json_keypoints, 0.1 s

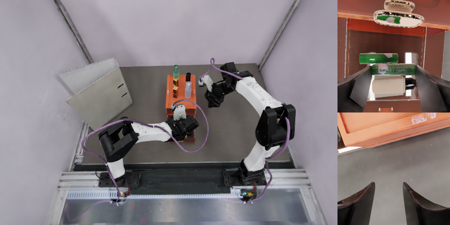R 361 -163 148, 17 55 -81, 95 -31 -1, 44. L 261 -14 54, 72 -9 -69, 4 -99 16, 67. Camera -155 30 924, 51 3 -86, -1 -100 -4
{"right": {"points": [340.3, -229.7, 245.7, 330.6, -153.4, 148.2, 391.3, -172.9, 147.8]}, "left": {"points": [175.2, -3.3, 137.1, 262.9, -56.8, 61.4, 259.7, 29.0, 47.1]}}

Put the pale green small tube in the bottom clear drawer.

{"right": {"points": [340.3, -229.7, 245.5, 330.4, -153.5, 147.9, 391.6, -173.2, 147.5]}, "left": {"points": [175.2, -3.4, 137.1, 263.0, -63.2, 62.3, 259.6, 35.4, 46.2]}}
